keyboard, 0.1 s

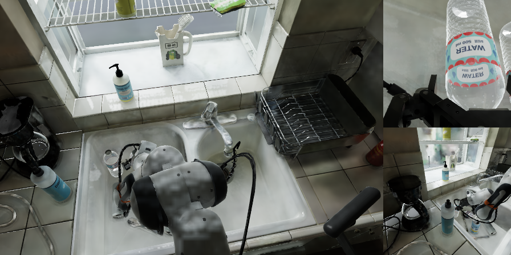R -266 997 580, -38 72 58, -83 2 -56, 87. Camera 885, 0 80 60, 100 1 0

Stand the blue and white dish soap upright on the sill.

-
